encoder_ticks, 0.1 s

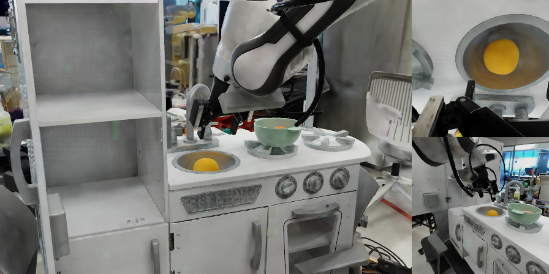R joints -7 30 7 -104 -22 156 31, 752 -9 78, 43 -10 -90, 23 97 0, 81. Camera -6 618 376, 75 -59 -30, -62 -79 0
1965,2389,2133,864,1793,3825,2396,81

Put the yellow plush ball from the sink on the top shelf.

1964,2437,2145,923,1810,3781,2380,82
